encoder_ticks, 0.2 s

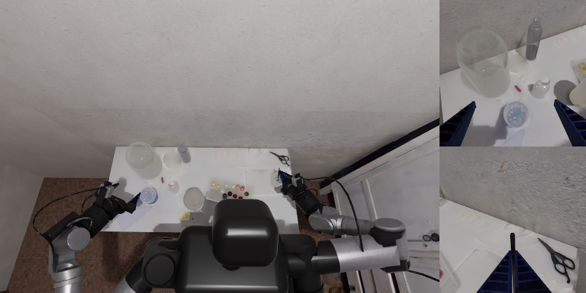R joints -35 -99 86 -124 89 40 67, 368 -267 150, 82 48 -29, 51 -86 0, 6. L joints 65 51 70 -129 125 53 136, 245 418 291, 75 -31 -58, -38 -93 0, 103. Camera 47 31 1208, 40 1 -92, 1 -100 0
1653,925,3023,636,3060,2506,2813,6,2787,2624,2842,575,3472,2650,3591,103

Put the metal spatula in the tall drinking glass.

1669,947,3033,659,3081,2536,2820,0,2787,2624,2842,575,3472,2650,3591,103
